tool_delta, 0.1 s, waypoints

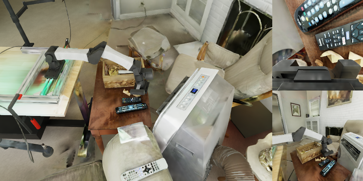R 57 925 860, 19 98 -3, -96 19 22, 47. Camera 943, 0 74 67, 100 0 0

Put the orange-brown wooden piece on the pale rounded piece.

R499505499500500500470
